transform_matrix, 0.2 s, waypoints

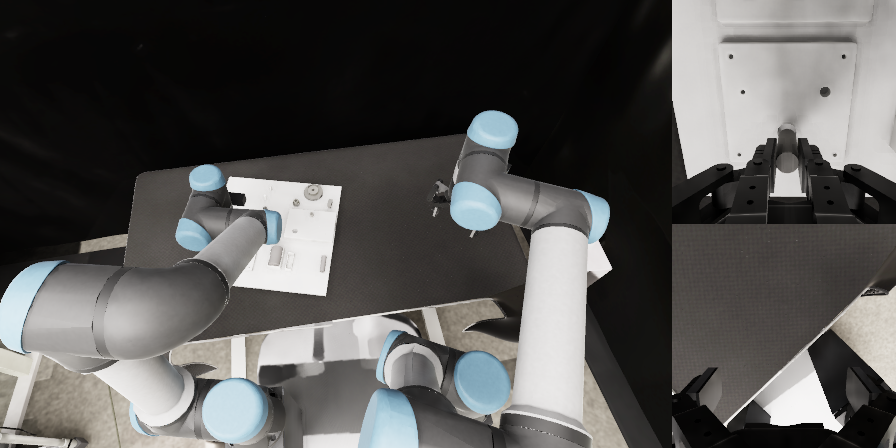R 323 -254 306, -2 0 -100, -68 -73 1, 85. L 444 305 70, -12 3 -99, -23 -97 0, 15. Camera -118 43 1085, 51 -3 -86, -10 -99 -2
right matrix: 0.733 -0.680 -0.015 0.323 -0.680 -0.733 -0.004 -0.254 -0.009 0.013 -1.000 0.306; gripper: 0.085
left matrix: 0.967 -0.227 -0.116 0.444 -0.225 -0.974 0.032 0.305 -0.120 -0.005 -0.993 0.070; gripper: 0.015

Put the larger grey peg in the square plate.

left matrix: 0.968 -0.228 -0.104 0.444 -0.225 -0.974 0.038 0.305 -0.110 -0.014 -0.994 0.065; gripper: 0.000
